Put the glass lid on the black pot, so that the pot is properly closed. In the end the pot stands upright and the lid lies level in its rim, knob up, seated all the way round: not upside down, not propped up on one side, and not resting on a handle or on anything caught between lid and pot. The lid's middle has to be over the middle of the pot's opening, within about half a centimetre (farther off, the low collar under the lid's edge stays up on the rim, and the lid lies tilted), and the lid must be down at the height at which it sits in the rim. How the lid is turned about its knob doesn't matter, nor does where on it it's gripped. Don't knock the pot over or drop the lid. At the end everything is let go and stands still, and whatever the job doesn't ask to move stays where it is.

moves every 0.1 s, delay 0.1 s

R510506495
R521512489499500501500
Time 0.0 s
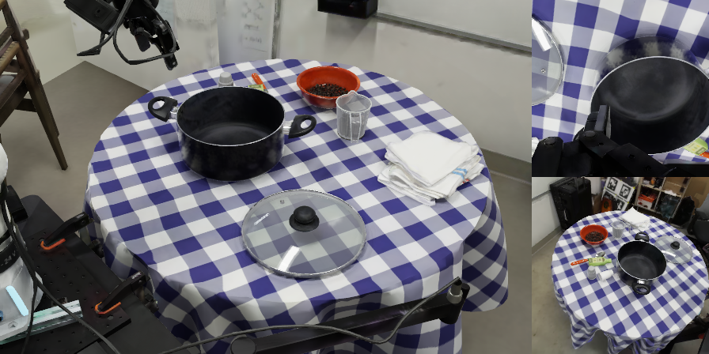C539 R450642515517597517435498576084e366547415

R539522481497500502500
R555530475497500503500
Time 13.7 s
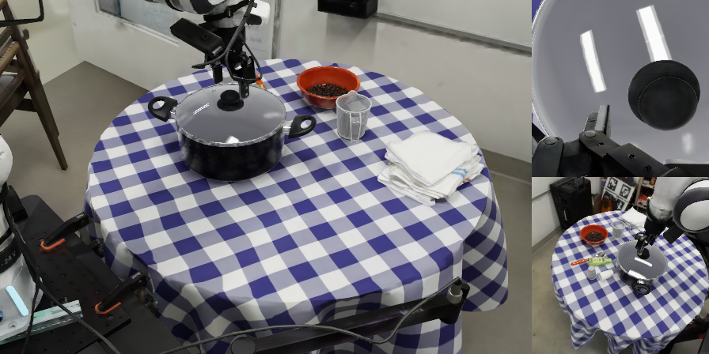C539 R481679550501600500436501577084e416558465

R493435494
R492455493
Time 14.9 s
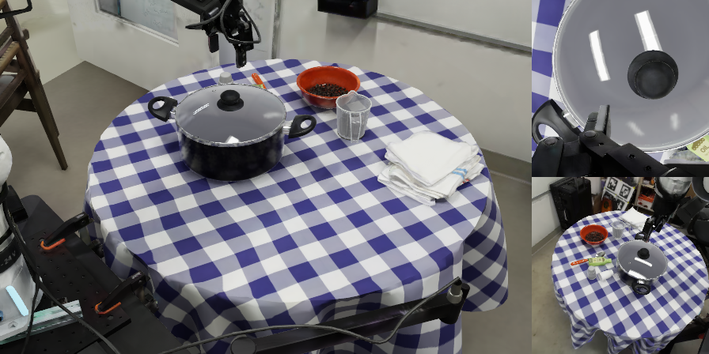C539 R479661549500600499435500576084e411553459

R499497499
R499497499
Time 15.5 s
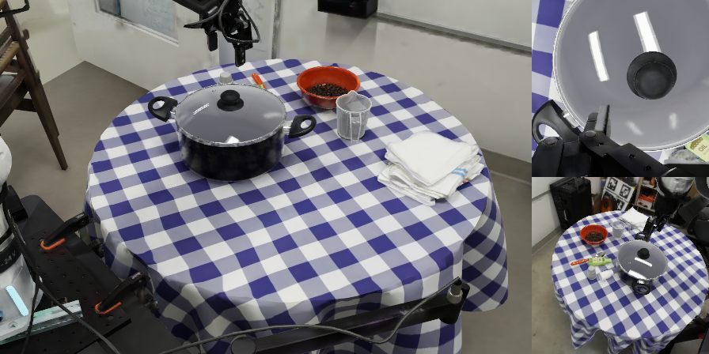C539 R479660548500600500435500576084e410552458

R501502501
R501501501
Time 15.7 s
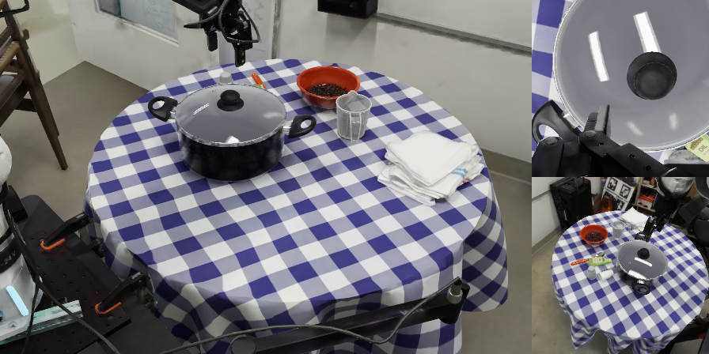C539 R479660548500600500435500576084e410552458

R501501501
hold
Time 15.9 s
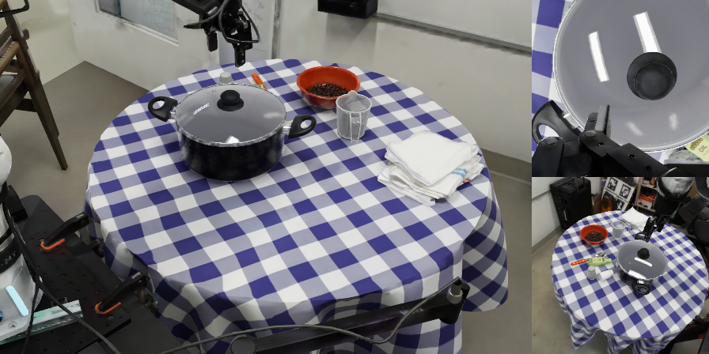C539 R479660548500600500435500576084e410552458

hold
hold
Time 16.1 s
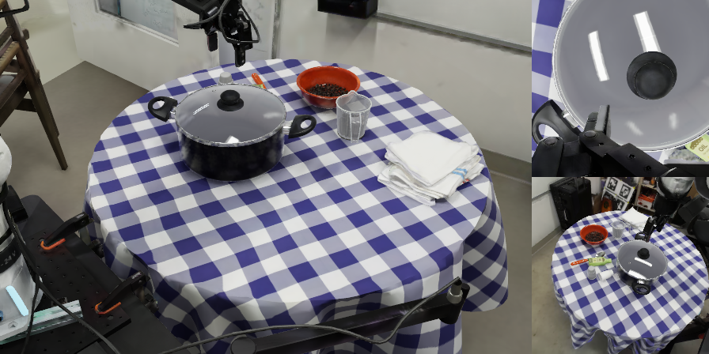C539 R479660548500600500435500576084e410552458

hold
hold
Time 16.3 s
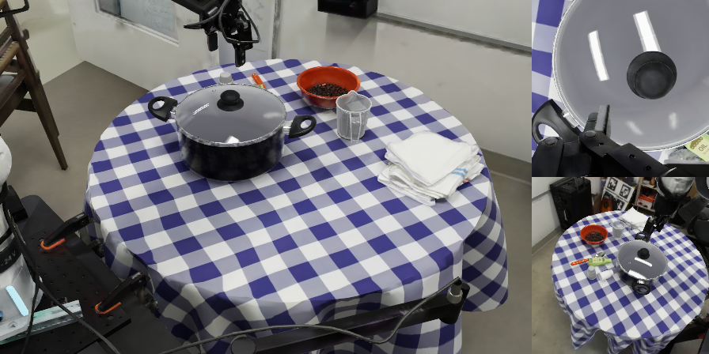C539 R479660548500600500435500576084e410552458

hold
hold
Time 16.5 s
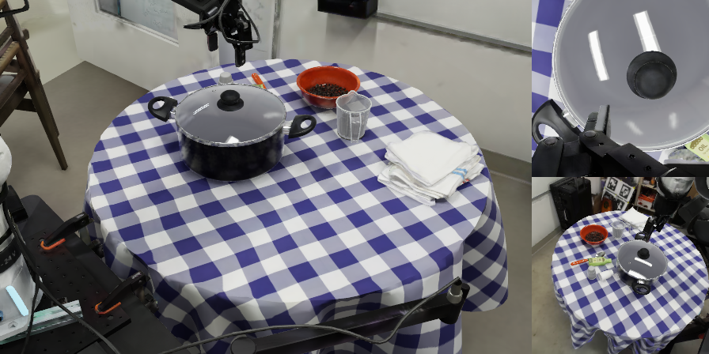C539 R479660548500600500435500576084e410552458

done
